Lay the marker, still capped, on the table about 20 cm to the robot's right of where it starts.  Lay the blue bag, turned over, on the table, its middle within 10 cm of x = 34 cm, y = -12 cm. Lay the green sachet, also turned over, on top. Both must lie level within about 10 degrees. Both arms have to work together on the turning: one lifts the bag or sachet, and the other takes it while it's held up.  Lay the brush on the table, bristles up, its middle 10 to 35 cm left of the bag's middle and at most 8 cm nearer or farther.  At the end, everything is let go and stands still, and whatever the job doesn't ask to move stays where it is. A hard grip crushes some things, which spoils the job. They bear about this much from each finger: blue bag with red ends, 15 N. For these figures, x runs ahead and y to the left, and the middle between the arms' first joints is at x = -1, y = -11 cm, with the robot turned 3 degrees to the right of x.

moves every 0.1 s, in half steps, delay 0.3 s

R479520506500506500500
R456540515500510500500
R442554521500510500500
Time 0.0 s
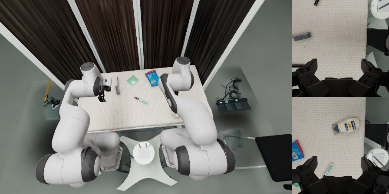C562 R541731388498600502503502400085e548649268 L417732381500600501505501400085e424649261

R461536518500508500500
R467530514500508500460
R458536514500510500460
R441552519498512501462
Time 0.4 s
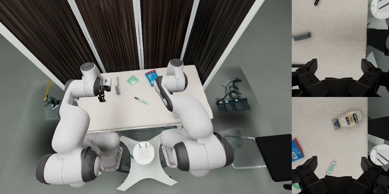C562 R533738391499600502497502400085e547646274 L417732381500600501505501400085e424649261

R461538516500508500472
R465530515500508500481
R458534514500512500491
R443552519498512501500
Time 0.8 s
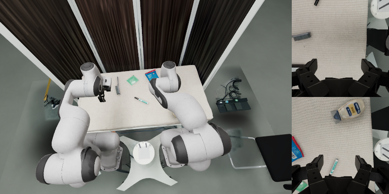C562 R524746394499600501490501400058e545644281 L417732381500600501505501400085e424649261

R461538518500508500500
R465530516500508500500
R456532515500510500500
R441552519499512498500
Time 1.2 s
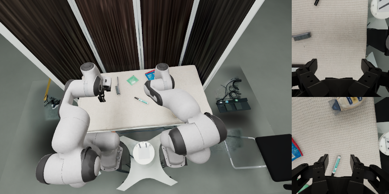C562 R516754396499600501483501401044e543642290 L417732381500600501505501400085e424649261

R461538516500508500500
R467532516500508500500
R461532518500510500500
R442552521498512499500
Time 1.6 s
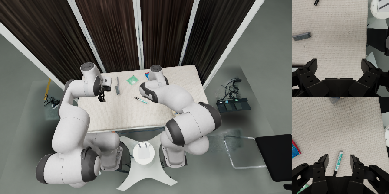C562 R507762399499600501476501403044e540641301 L417732381500600501505501400085e424649261

R461540516499508498500
R467532516500508500500
R461532516502510499500
R443550519500512500500
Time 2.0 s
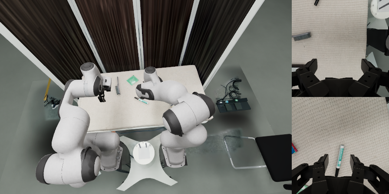C562 R498770402499600500469500405044e538641312 L417732381500600501505501400085e424649261

R461540518500508500500
R472530517499506498500
R470524513499508498500
R460534512500508500500
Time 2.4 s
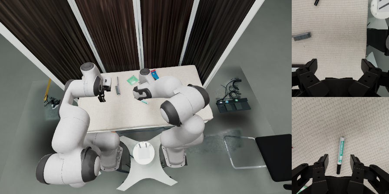C562 R490777405499600500463500407044e536643323 L417732381500600501505501400085e424649261

R468530512500506500500
R483520511
R483514507500504500500
R489510505
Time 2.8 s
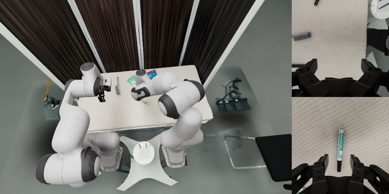C562 R483783407500600500458500409044e534646332 L417732381500600501505501400085e424649261

R491510505
R491510505499502498500
R487512506
R487514506500502500500
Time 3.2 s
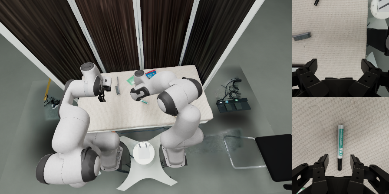C562 R481786408499600500456500410044e533648336 L417732381500600501505501400085e424649261

R489510505500504500500
R493508504
R497506503
hold
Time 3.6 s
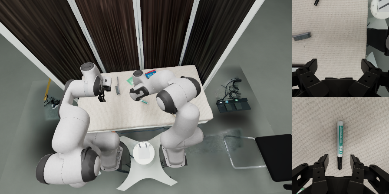C562 R479788409500600500454500411044e532649338 L417732381500600501505501400085e424649261

hold
hold
hold
R505530496
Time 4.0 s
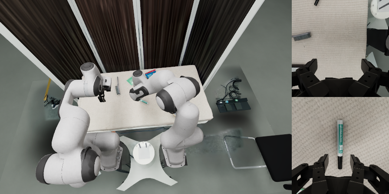C562 R478788409500600500454500411044e532650340 L417732381500600501505501400085e424649261

R511558495
R513566494
R510558497
R504544499
R501534498
R500524500
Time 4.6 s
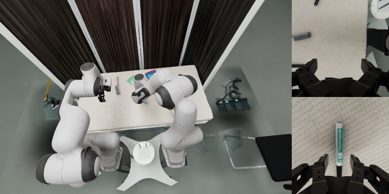C562 R480799408500600499454499411044e530654346 L417732381500600501505501400085e424649261

R502512506
R499508502500500500460
R498508501500500500460
R501502502500500500460
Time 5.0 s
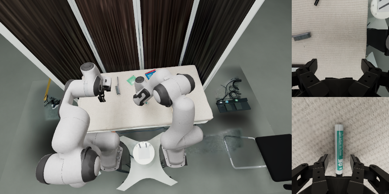C562 R481805408500600500454500411044e529657350 L417732381500600501505501400085e424649261

R501500502502500499469
R500500500500500500479
R500500500500500500485
R502470499500500500485
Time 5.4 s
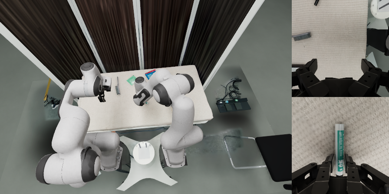C562 R481806408500600500454500411021e528657351 L417732381500600501505501400085e424649261

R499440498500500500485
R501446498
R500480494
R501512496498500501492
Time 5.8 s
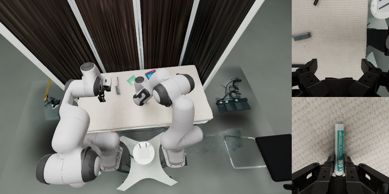C562 R480803409500600500453500411015e529656350 L417732381500600501505501400085e424649261

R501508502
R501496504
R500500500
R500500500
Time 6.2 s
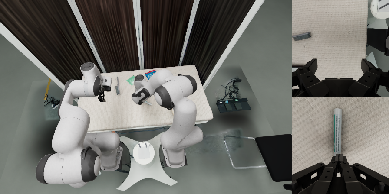C562 R480799408500600500453500412001e530653346 L417732381500600501505501400085e424649261

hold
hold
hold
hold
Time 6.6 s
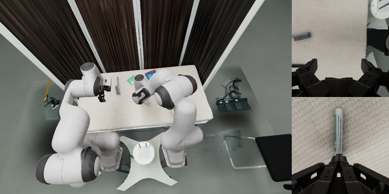C562 R480799408500600500454500411002e530653345 L417732381500600501505501400085e424649261

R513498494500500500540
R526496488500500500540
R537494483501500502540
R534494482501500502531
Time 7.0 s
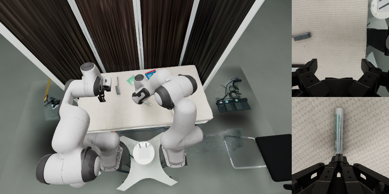C562 R481799408500600500454500411003e530653345 L417732381500600501505501400085e424649261

R523508485501500502522
R514520490501500502513
R506536498
R504544501
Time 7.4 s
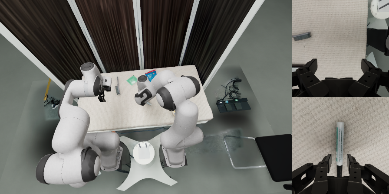C562 R487798405500600500454500411036e532651343 L417732381500600501505501400085e424649261

R499528502
R497512503
R499500502
R500504500499500498460
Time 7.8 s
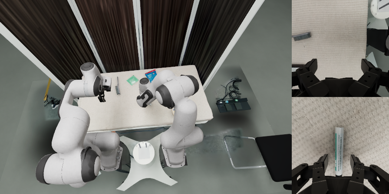C562 R489805404499600499454499411044e532654346 L417732381500600501505501400085e424649261

R500506500499500498460
R501504502500500500460
R501502502500500500469
R500500500500500500478
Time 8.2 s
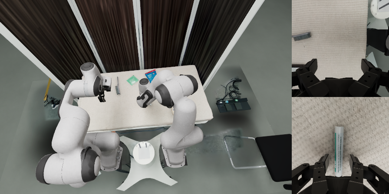C562 R488806404500600500454500411041e531654347 L417732381500600501505501400085e424649261

R500500500500500500485
R500470500500500500485
R500440500500500500485
R501448498
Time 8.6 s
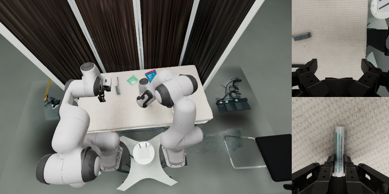C562 R488806404500600499454500411015e531655348 L417732381500600501505501400085e424649261

R503480495
R499512496
R499508502
R499496504
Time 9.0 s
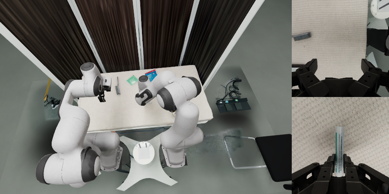C562 R488797405501600500454500411015e533650341 L417732381500600501505501400085e424649261

R502498499
hold
hold
hold
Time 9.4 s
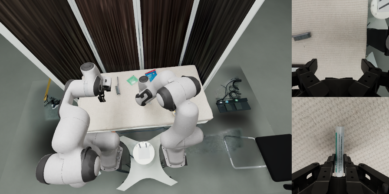C562 R488799405500600499454500411015e533651342 L417732381500600501505501400085e424649261

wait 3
R518488503500498500490 L497514520497484497500
R536478508500494500490 L497528538496468495500
R549472511500492500490 L495540554494462493473
R546476507500492500490 L497538553494462493473
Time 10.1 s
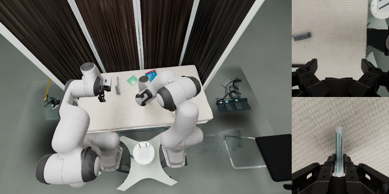C562 R489798404500600499454500411015e533650341 L417733381501600501507501400085e424648263

R541484505500492500490 L498532549496462493477
R545486505498492501490 L494532550496462495486
R548488509498492501490 L496536549496464495500
R548490509499492502490 L496534551496464493500
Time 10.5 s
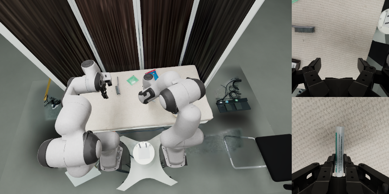C562 R497794407500600500458500409015e536648337 L416739389505600498531497405071e424644275

R548494509500492500490 L496532549496462493500
R550498508500492500490 L496534549494462493500
R549502511500490500490 L498536551494464495500
R551506510500490500490 L498536551496462493500
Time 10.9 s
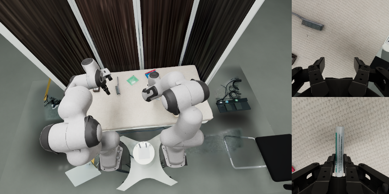C562 R507792409500600500464500407015e539647334 L415746399510600498556493417058e423641289

R547512509500492500490 L494534550496462493500
R544518508500492500490 L493534548496464493500
R543524510500492500490 L496534551496462495500
R545528512501492502490 L498536551496462493500
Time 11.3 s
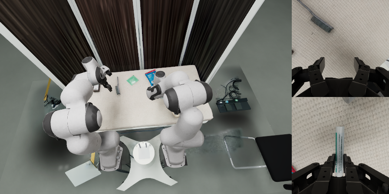C562 R519792411500600500471500404015e542646334 L414755410516599498578486440058e421641304

R536530510 L496536549496462493500
R526530509500496500490 L494534550496462493500
R510530505 L494534552496464495500
R503528503 L498534549496464493500
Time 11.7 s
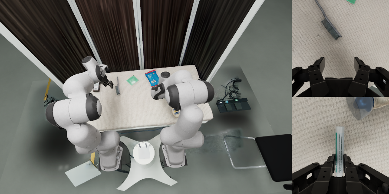C562 R528796412500600500476500403015e544648338 L413762419521598500591481464058e418643316

R501528502 L496536551496462493500
R499524502 L495532545496466493500
R499514504 L496522530497480497500
R499508502 L499516525497484497500
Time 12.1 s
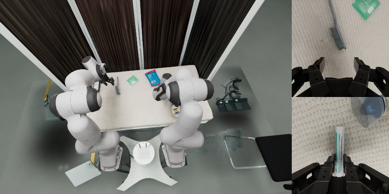C562 R531802413500600500478500402015e545650343 L412769429525597503597476492058e416646327

R499506502 L499514523498480499500
R499506502 L497518526499482498500
R499506502 L497516520499486498500
R501504502 L498510515499490496500
